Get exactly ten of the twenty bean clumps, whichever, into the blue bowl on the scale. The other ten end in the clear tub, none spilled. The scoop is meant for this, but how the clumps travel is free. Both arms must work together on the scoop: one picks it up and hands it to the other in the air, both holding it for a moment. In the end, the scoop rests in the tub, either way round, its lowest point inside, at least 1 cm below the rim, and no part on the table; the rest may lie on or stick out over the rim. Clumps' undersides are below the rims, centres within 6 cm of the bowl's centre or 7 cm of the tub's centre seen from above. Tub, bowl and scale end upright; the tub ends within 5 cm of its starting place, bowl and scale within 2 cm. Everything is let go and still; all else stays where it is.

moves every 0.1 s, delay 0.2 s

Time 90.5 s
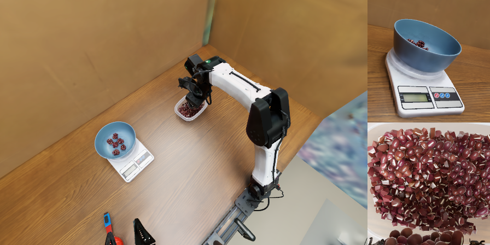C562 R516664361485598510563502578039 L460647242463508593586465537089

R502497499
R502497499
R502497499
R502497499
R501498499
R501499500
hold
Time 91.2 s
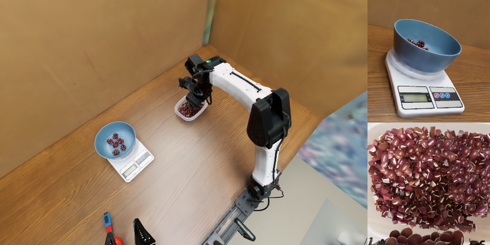C562 R516664361485598510563502578039 L460647242463508593586465537089

hold
R488497492501499501500
R475496485502498503500
R464495478503498505500
R460494477503499506500
R462494478502501506500
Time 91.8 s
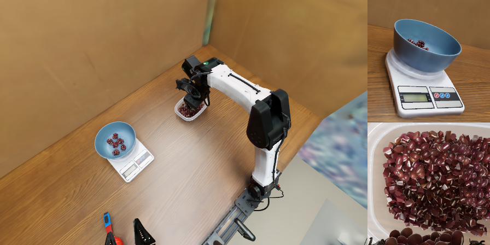C562 R512663358484598511560501580039 L460647242463508593586465537089

R463494479502502506500
R463495479502502506500
R463495479502502506500
R464495479503502506500
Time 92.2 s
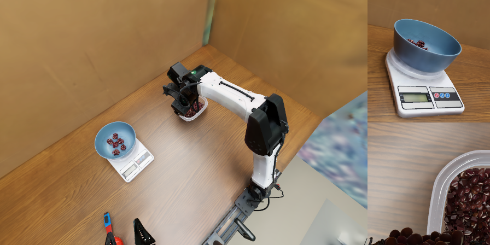C562 R496661349477596515556501583039 L460647242463508593586465537089

R464494479503502506500
R464494479502502506500
R463494480502502506500
R461493482503502506500
